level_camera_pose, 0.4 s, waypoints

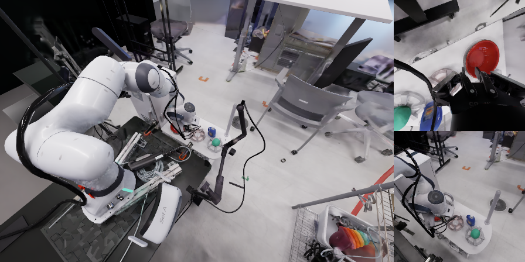R -91 964 679, -15 96 22, -53 -27 80, 34. Camera 1035, 1 83 56, 100 -1 0
R477741420485596522447473580034

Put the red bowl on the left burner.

R475754421485597521445474579034
